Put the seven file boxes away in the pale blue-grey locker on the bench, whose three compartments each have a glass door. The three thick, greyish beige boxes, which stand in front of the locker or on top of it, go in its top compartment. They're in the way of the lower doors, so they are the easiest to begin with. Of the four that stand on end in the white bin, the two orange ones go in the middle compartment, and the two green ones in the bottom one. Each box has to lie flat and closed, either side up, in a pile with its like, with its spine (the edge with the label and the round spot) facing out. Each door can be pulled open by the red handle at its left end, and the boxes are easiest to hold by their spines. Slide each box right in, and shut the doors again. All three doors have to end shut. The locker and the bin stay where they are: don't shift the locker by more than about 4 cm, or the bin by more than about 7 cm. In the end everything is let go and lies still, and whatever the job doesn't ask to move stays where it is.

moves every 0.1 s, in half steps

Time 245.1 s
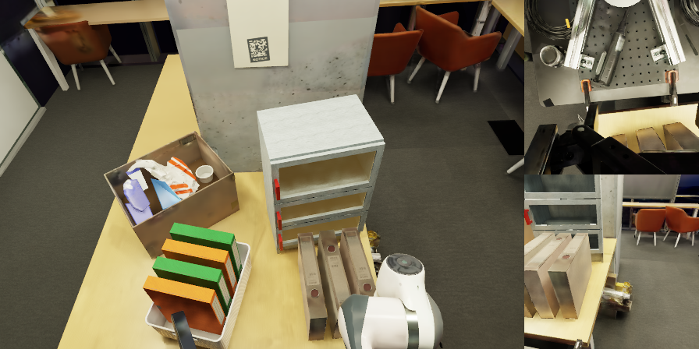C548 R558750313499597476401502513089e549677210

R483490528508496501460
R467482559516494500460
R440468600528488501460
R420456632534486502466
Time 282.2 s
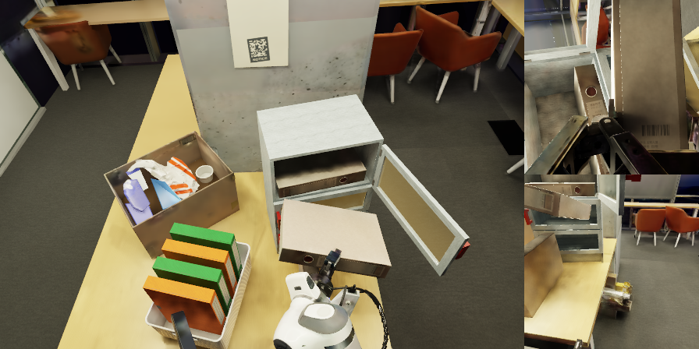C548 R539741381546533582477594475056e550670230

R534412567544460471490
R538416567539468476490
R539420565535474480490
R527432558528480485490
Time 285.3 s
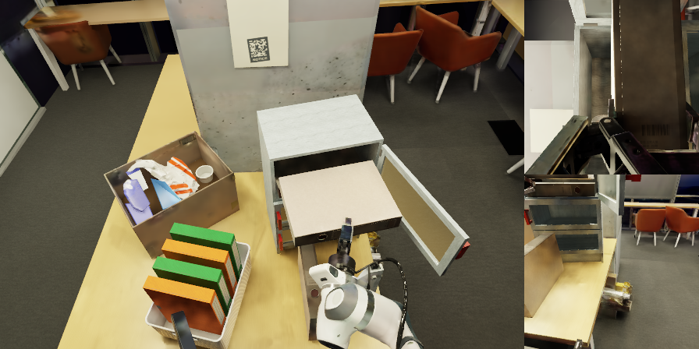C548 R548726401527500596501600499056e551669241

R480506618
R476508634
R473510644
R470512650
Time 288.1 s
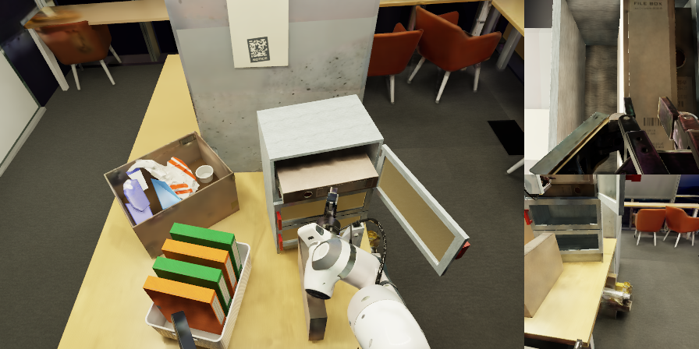C548 R543727432526500597501600500025e549673271

R489516563500500502489
R484518581
R483522591
R481524588
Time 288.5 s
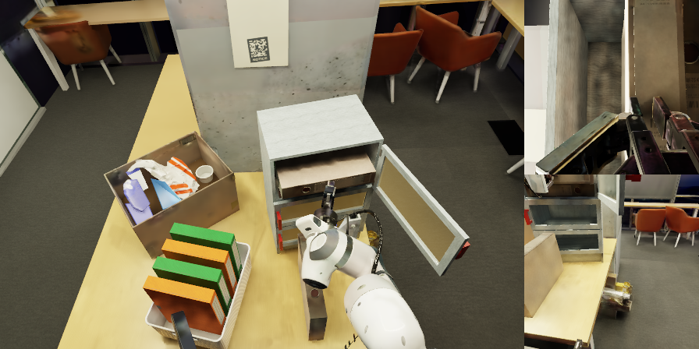C548 R542726440526498597501600502018e549675277

R484524585
R486524569494500501500
R489524555494500501500
R491524539494500503500
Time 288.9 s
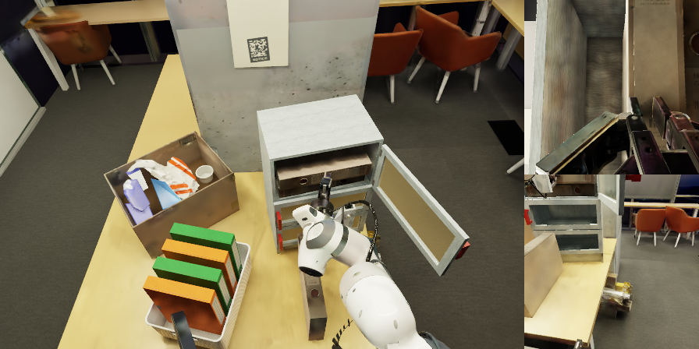C548 R540726450526497596502600503018e548679285

R493524527494500503500
R494522517492500503500
R495522511492500501500
R497522510492500501500
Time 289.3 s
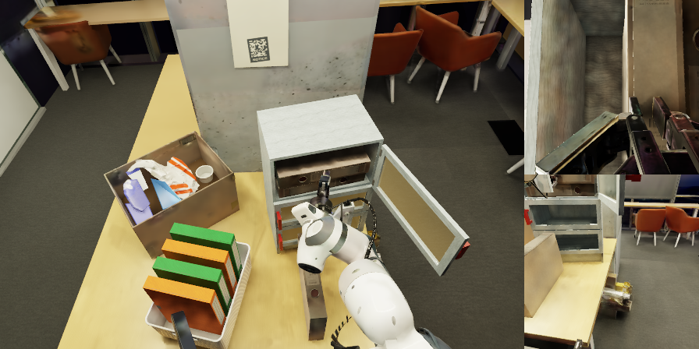C548 R540726451526497596501600503018e548680287

R497522508494500501500
R497524508494500503500
R497520506494500503500
R500514504
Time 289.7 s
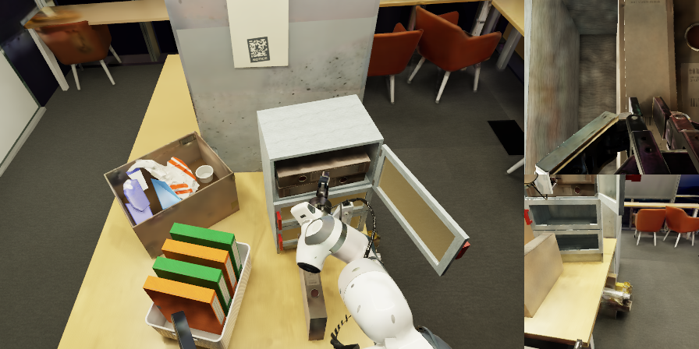C548 R539729452526499597500600500018e548681288

R502506502
hold
hold
hold
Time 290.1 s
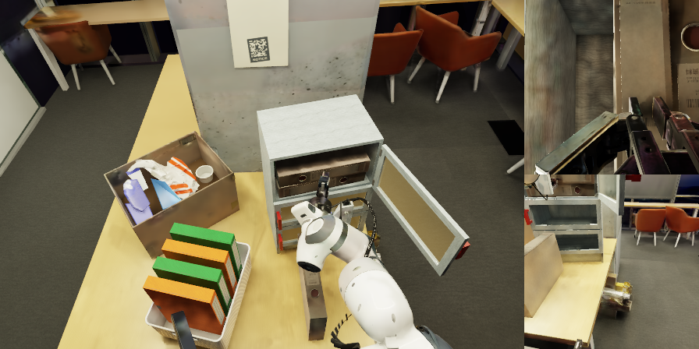C548 R540729453526500597500600500018e548681289

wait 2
R506500468
R511500437
R513508389495510507540
R516510347490520515540
R509514338481536524540
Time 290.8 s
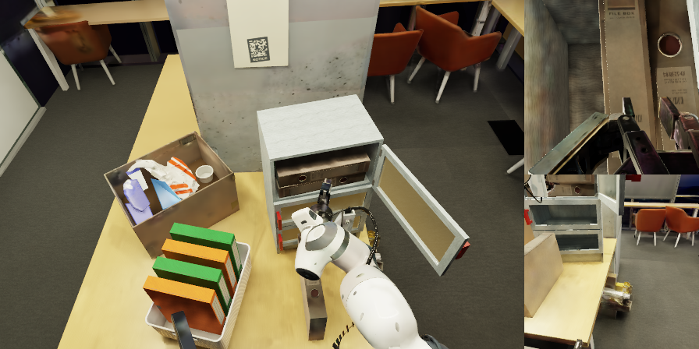C548 R540732443531508595494600494035e548678282

R503518341474548529540
R494526360468554532540
R490534380464556534536
R492540398460554534527
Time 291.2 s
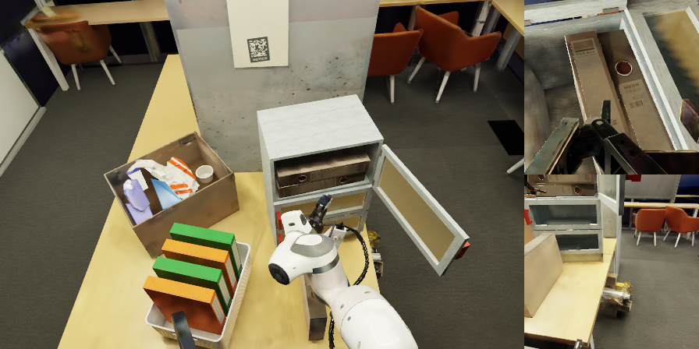C548 R537736425550532581471594481071e547673272

R494544411458554535518
R493542423456552535509
R490538432453552537500
R485538442451550539500
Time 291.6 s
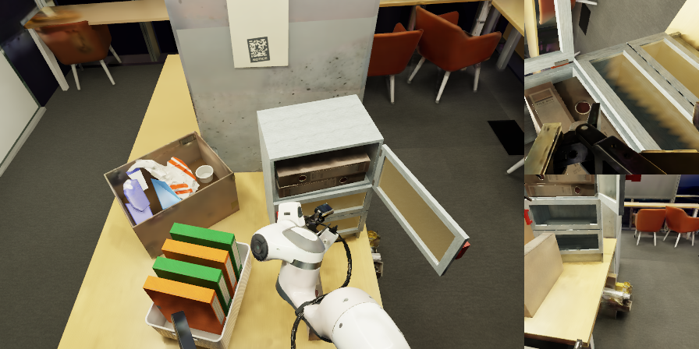C548 R535742414557560555445578471085e545673272

R482542448449550538500
R479546453447548540500
R477548455445548540500
R475550455445546540500
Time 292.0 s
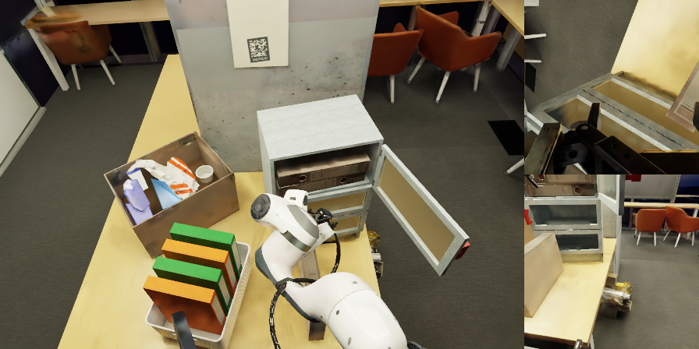C548 R531748405549584523422554470085e544676279

R475550457445546542500
R477554457445546542500
R477556457443546542500
R477570459441544541500
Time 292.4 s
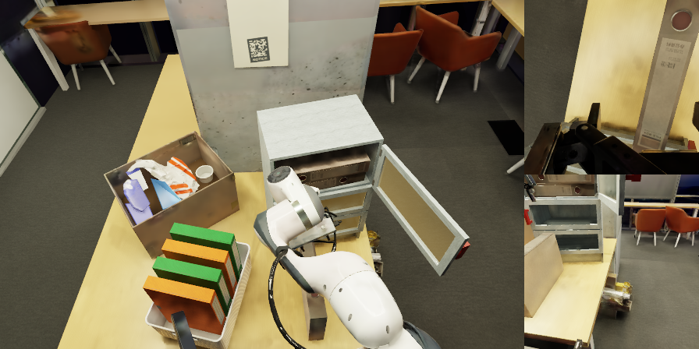C548 R526756398528595490406525478085e544683291

R476582461441544541500
R482606468448536534500
R487624472455532527500
R492616479470520513500
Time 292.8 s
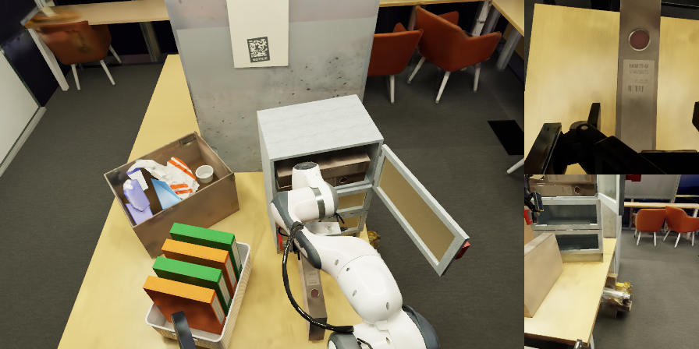C548 R523772395504593464400501491085e547693303

R496602481480512502500
R498574484489508495500
R498552486495506493500
R502528484497506492500
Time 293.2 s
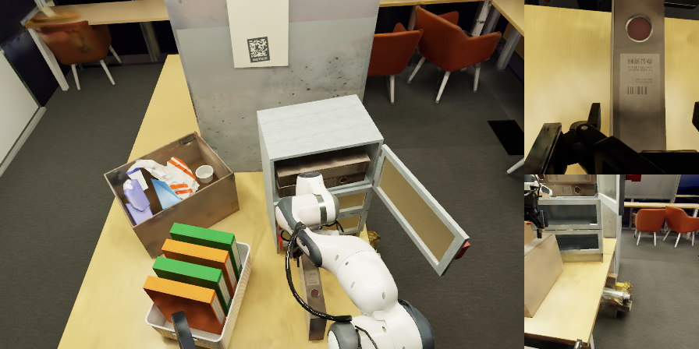C548 R523785395500591459400497493085e548698308

R504514482497506492500
R504506480497506492500
R505504478497506492500
R507504479495506491500
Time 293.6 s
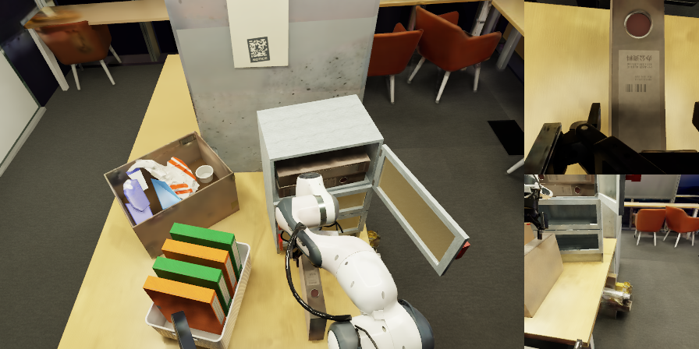C548 R522786395500592460400497493085e548698308

R507504479495506491500
R507502479495504491500
R504498482497502492500
R504494484499502494500
